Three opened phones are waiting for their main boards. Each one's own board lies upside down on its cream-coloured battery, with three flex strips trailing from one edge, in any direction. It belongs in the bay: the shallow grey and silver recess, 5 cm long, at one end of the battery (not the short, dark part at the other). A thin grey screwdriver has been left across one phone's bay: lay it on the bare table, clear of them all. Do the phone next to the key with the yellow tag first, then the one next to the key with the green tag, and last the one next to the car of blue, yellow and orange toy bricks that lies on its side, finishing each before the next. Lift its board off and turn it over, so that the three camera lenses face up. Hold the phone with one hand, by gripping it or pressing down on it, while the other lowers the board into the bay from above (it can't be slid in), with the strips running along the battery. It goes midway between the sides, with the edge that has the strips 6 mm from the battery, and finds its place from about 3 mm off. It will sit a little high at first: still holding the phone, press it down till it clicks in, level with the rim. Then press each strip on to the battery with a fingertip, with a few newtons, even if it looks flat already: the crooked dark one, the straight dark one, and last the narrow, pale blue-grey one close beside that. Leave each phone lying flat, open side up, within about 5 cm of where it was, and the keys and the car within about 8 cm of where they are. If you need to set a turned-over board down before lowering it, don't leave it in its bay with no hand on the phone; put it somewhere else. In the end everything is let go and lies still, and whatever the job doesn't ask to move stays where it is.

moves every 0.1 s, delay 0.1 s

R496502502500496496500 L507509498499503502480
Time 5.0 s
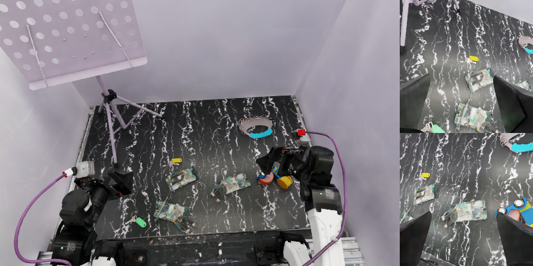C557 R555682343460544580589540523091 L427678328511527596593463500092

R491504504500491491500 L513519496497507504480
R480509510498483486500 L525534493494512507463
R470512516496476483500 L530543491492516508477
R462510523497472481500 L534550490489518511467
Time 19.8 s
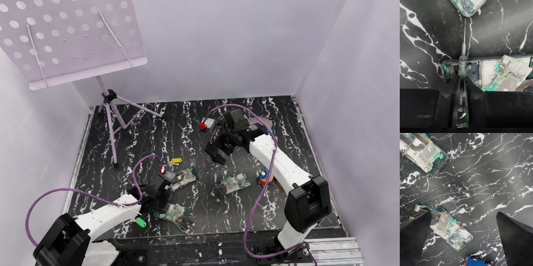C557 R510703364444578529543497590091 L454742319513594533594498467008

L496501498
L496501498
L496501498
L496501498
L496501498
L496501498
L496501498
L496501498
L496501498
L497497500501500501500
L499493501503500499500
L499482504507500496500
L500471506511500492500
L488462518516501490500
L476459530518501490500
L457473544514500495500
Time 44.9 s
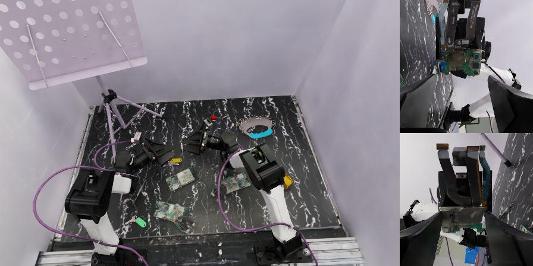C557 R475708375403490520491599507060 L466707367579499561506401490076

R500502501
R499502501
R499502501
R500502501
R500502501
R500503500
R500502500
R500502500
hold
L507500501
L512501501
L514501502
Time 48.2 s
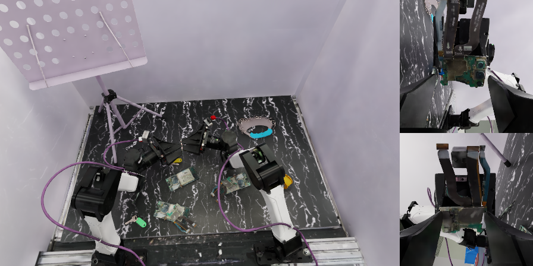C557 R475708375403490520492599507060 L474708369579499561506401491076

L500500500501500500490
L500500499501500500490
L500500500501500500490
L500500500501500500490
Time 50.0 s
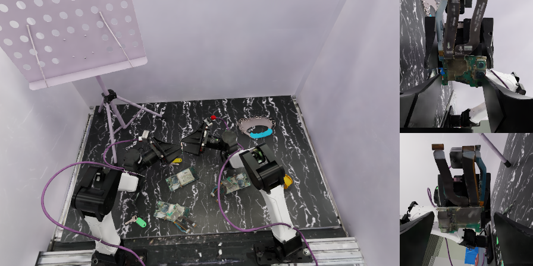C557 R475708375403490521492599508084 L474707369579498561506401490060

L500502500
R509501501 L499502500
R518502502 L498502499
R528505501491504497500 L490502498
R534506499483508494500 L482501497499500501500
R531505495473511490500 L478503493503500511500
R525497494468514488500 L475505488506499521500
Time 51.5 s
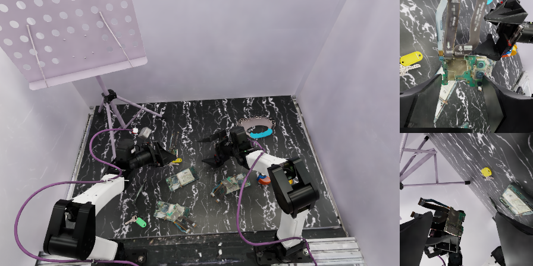C557 R496721372429558539520571432089 L465711360572539557565434463060

R508523475464506465500 L488526469508527544500
R507528472463503463500 L488524470508529543500
R503541466464500463500 L488522472507532541500
R500546461465497464500 L489523474506534540500
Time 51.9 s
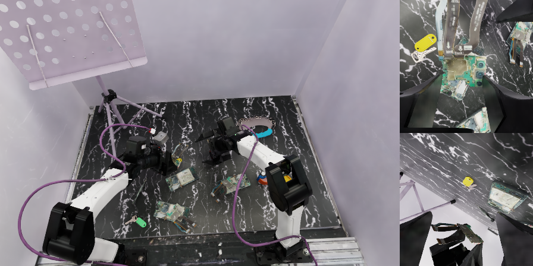C557 R495723372452584525533543416090 L465717354564563544573468440060

R493541458472497473500 L488526476503534536500
R487532459479498481500 L487528476501533533500
R488521465485500488500 L487531479499526525500
R489512476490501493500 L488532483498520518500
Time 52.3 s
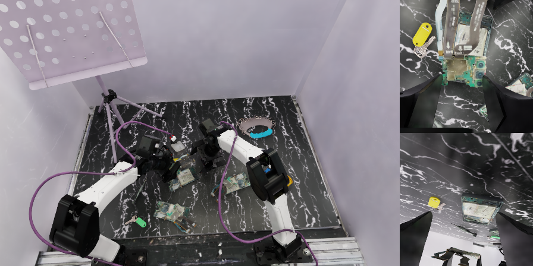C557 R491735363475597503544514412090 L465723349551581530556494417060

R493505488494502496500 L490529488498512511500
R497502493495503497500 L492525490497506506500
R499500495496502498500 L494519489497503504500
R499499495496501498500 L496513490497501502500
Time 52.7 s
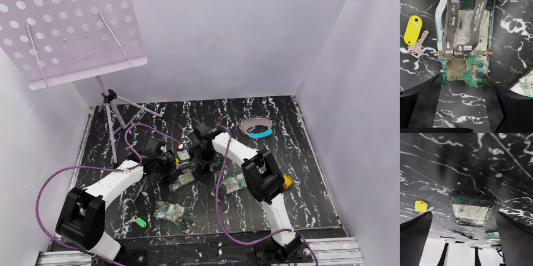C557 R489737359479598500544510411090 L463730348545586524546501411060

R499500495496501499500 L497509491497501501500
R499500495496501499500 L497507491497500501500
R499500495497501499500 L497507490496500501500
R499500495 L497508490495500501500
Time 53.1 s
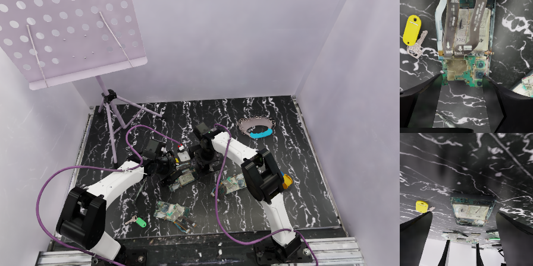C557 R489737359480598499543508410090 L463731348545586524545502411060

R499500496 L497506490496500500500
R499499498 L498505492496500500500
L498503493497500500500
L500500496
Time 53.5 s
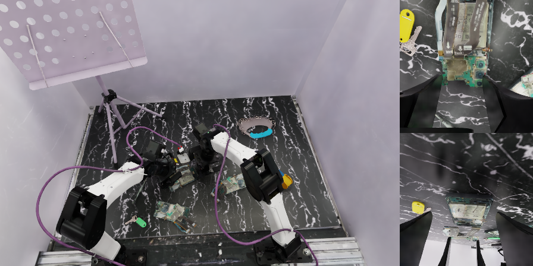C557 R489737358481598497543506410090 L462733346544587523545501411060

L501499497
L501499498
L501499498
L501499499
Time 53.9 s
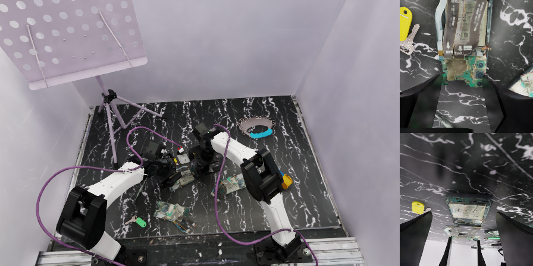C557 R489737358481598497543506410090 L462733346543587522545500411060

L501498499
hold
hold
hold
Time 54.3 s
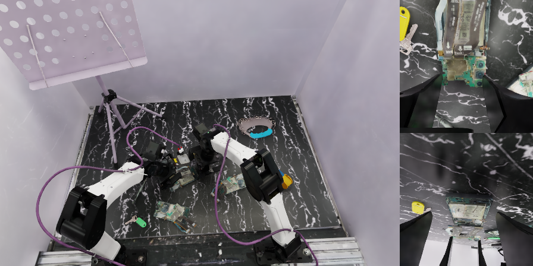C557 R489737358481598497543506410090 L462733345544587521544499410060

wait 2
R499505499499500500500 L502502500
R498508497498500499500 L503506499
R498511496 L503508499
R498511496498500498500 L504507500
R498512496498500498500 L504506503
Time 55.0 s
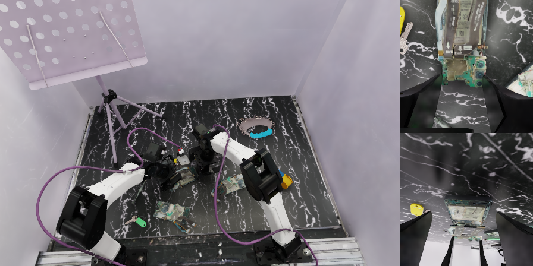C557 R489739358481598496543505410090 L462734344544588520544498410060

R499512496497500498500 L504507504
R500513496497500498500 L503509504
R500512497497500498500 L503510503
R500509498 L503510503
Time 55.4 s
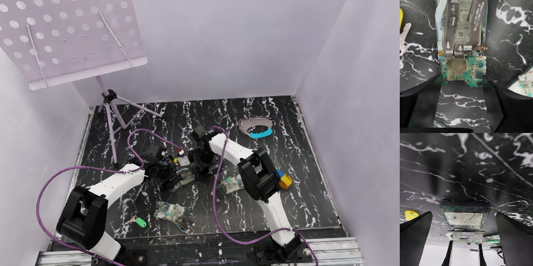C557 R489742357483598494543502410090 L463735344544587520544499410060

R500506499 L503509503
R499504499 L503508503
R499503499 L503506503
R499503499 L503506503
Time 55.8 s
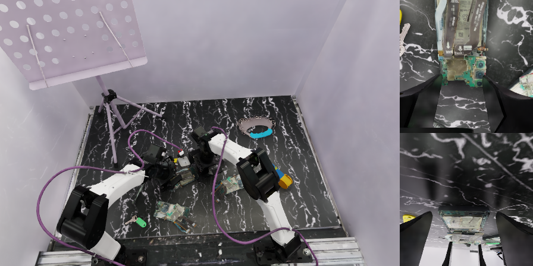C557 R489743357484598493543501410090 L463736344544587521544499410060

R499503499 L502506503
R499503499 L502506503
R499503499 L502505502
R499502500 L501503501
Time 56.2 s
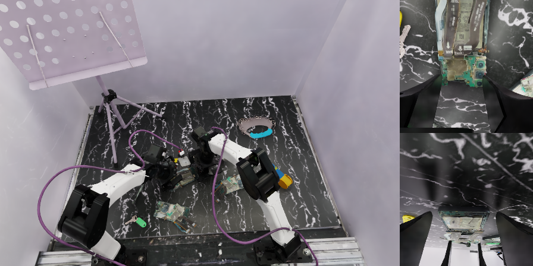C557 R489743356484598493543501410090 L463737344545587521544499410060

hold
hold
hold
hold
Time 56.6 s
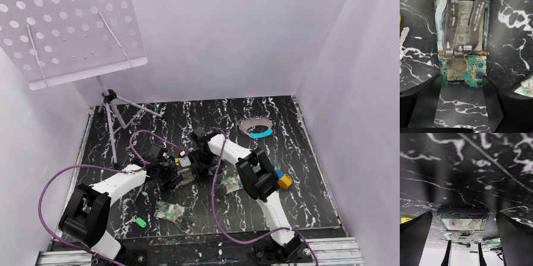C557 R489744356484598493544500410090 L464738345545587521544499410060

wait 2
R501500500500500500494
R501500499500500500494
R501500499500500500488
R501500499500500500488
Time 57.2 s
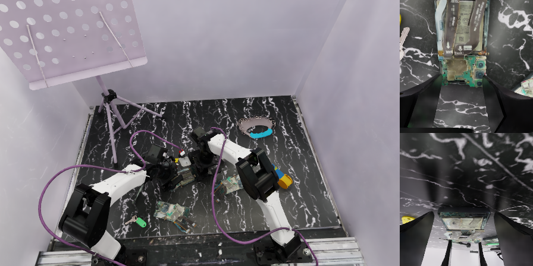C557 R489743356484598493543501410084 L464738345545587521544499410060

R501500499500500500488
R501500499500500500488
R501500499500500500488
R501500499500500500488
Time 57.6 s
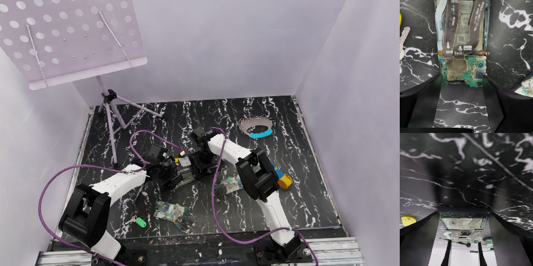C557 R489743356484598493543501410070 L463738345545587521544499410060

R501500499500500500494
R501501499500500500494
R501500499500500500494
R501501499499500500504
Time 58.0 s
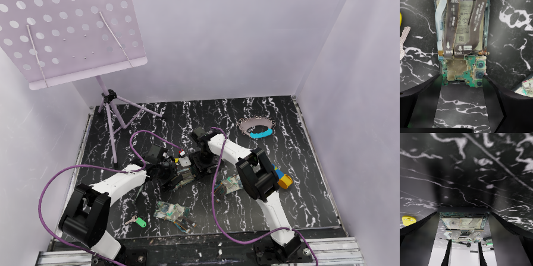C557 R488743356484598493543501410070 L463738345544587521545499410060

R502501498 L499503500
R501501498 L499506500
L499506500
L500506502
L501506504
L502505504
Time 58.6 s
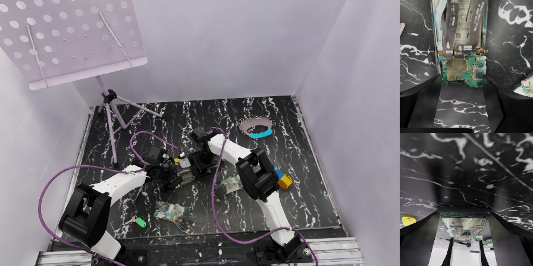C557 R488743356484598493543501410070 L463739344544587521545499410060

L502505503
L501504502
L501503502
L500503502
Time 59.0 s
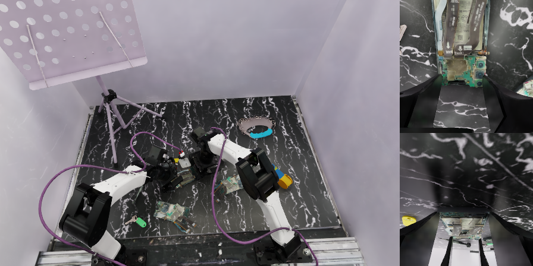C557 R488743356484598493543501410070 L463739344544587521545499411060

L501503501
L500503501
L500502500
hold
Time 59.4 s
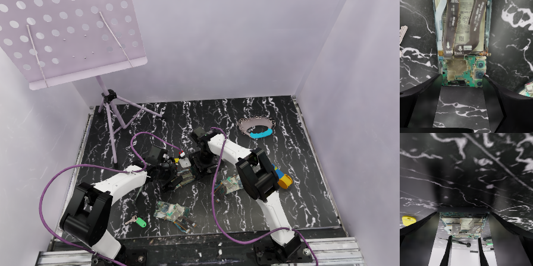C557 R488743356484598493543501410070 L463740345544587522545500411060

hold
hold
hold
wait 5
L501500499500501499514
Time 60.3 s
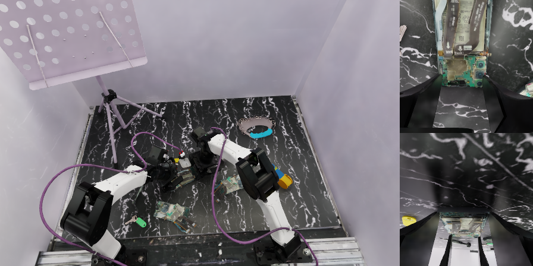C557 R488743356483598493543501410070 L463740345544587522545500411060

L501500499500501499513
L501500499500501500511
hold
hold
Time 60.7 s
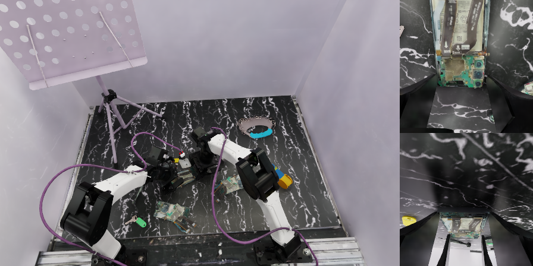C557 R488743356483598493543501410070 L463740344544587521544499410072

hold
L500489501
L500478501
L505473504
L511469508
L512471512504499498460
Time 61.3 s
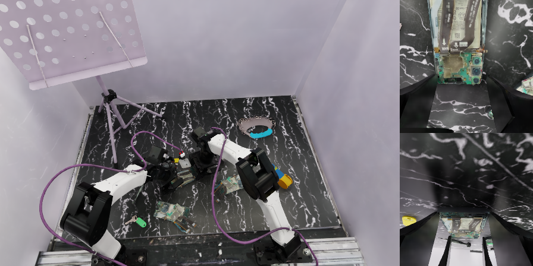C557 R488743356483598493543501410070 L463739344544588519544498410072

L510477511506499497460
L505487507506498497460
L504490507506498497466
L504494507506498497470
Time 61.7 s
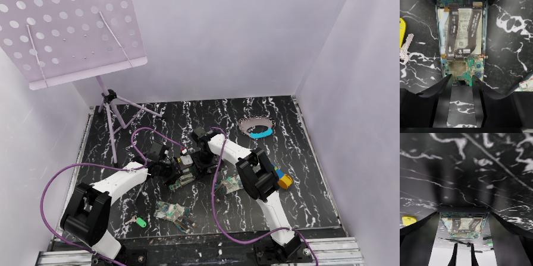C557 R488743356483598493543501410070 L465735346545587521543500410023

L503499505505498497485
L502501504503498498500
L502502503501498499500
L502502503
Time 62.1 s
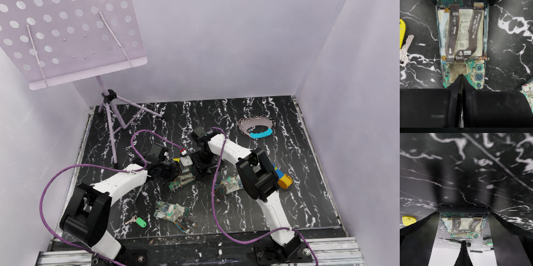C557 R488743356483598493543501410070 L465737346546586523543501410000

L502505503499498500500
L501508501498498501500
L500511500497498502500
L499512499496498502500
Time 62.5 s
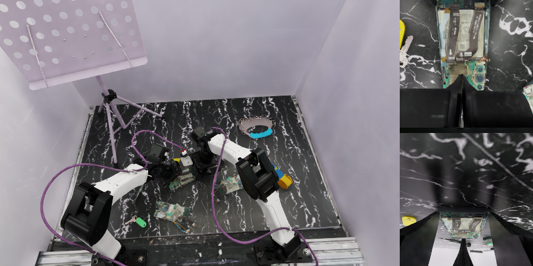C557 R488743356483598493543501410070 L465738346546586522543501410000

L499512498496498502500
L498514496495498503500
L497516495495498503500
L496518494494497504500
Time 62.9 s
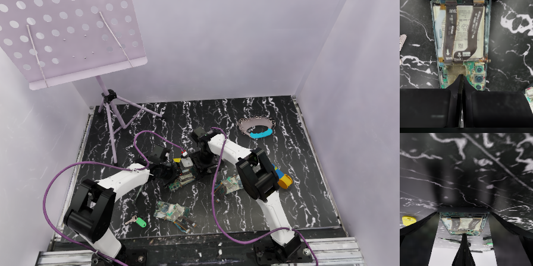C557 R488743356483598493543501410070 L465741346545587520543499410000

L495523492492497505500
L495522492492497505500
L495521493493497505500
L499506498498498502500
L502491504503498499500
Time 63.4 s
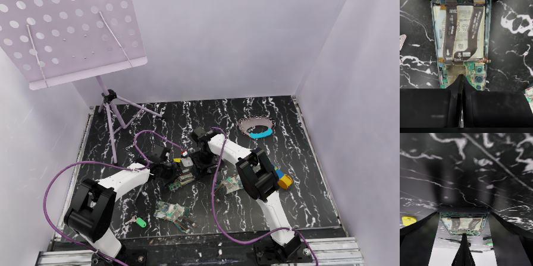C557 R488743356483598493543501410070 L465741346544587520543498410000

L503483505505498497500
L504475507508498496500
L504476507507498496500
L504479506506498497500
L503487505504498498500
L502492503503498499500
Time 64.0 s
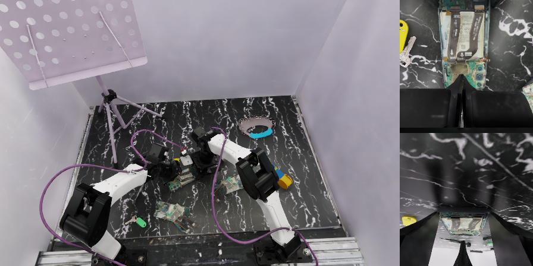C557 R488743356483598493543501410070 L466737347546585524543502410000

L502492504503498499500
L502492504503498499500
L502492503502498499500
L501493503
L500495503
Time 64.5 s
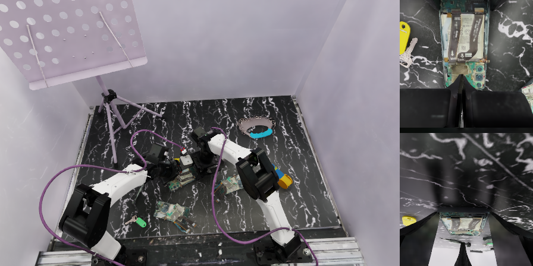C557 R488743356483598493543501410070 L466735347547585525543502410000

L500498503
L499499502
L500499502
L500499502
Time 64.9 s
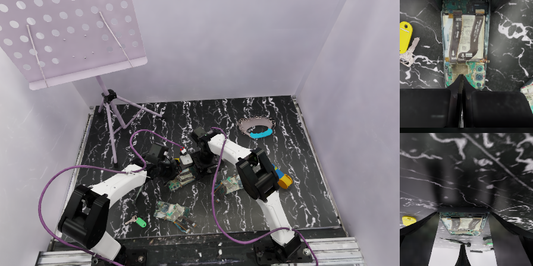C557 R488743356483598493543501410070 L466735347547585526545502410000

L500499502
hold
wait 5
R501500500500500500517
R501500500500500500517
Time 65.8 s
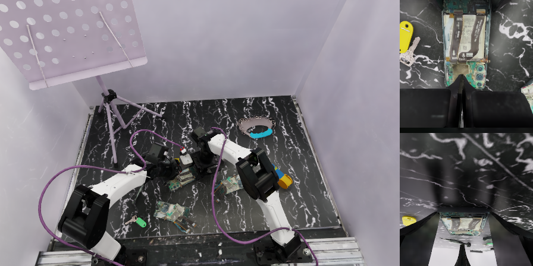C557 R489743356483598493543501410070 L466735347547585526545503411000

R500499500500500500515
R500498503
R499498504
R499498505
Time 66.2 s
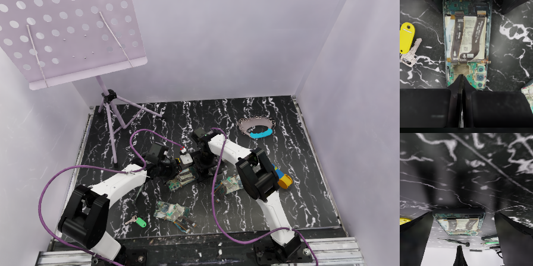C557 R489744355484598491543499410086 L466734348547584526545503411000

R498498505
R506488511505500502500
R514478516507500503500
R523460512512492505500
R530442507516485507500
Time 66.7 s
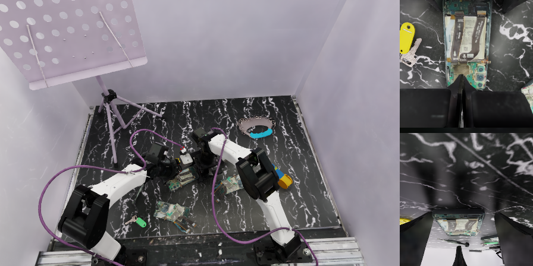C557 R490744355484598491544499410086 L466734348547584526545503411000

R531424496522477509500
R526414487526472510500
R522416475527469508500
R520421470527468507500
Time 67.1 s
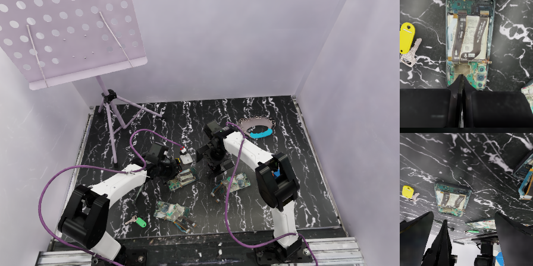C557 R500726353478597502558515420086 L466734348547584526545503411000

R519427467527468505500 L515495502500500501500
R519430463527468503500 L530489506500500503500
R516437465527469502500 L545493508498500505500
R514444467527470501500 L549503507494498508500
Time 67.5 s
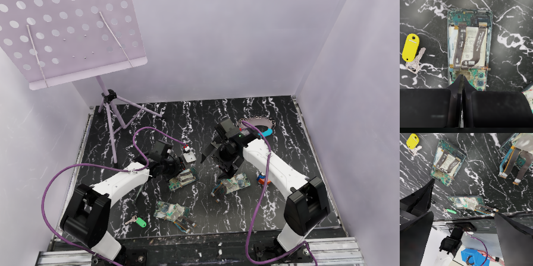C557 R507704344469593518576536445086 L472731350547584527542506410000

R509458474524473500500 L528519500491495509500
R507470481522476499500 L506529494490494510500
R503481490518481499500 L491524490492494508500
R501488496515485499500 L489515493494495505500
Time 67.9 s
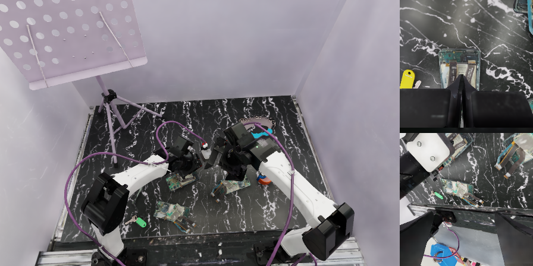C557 R510692335462588528585545473086 L484733352543587523541504409000

R499490501512490501500 L492509495496496503500
R497490504510493502500 L493508496496497503500
R496488506509496503500 L494508496497497503500
R495487507509497504500 L494508496497497503500
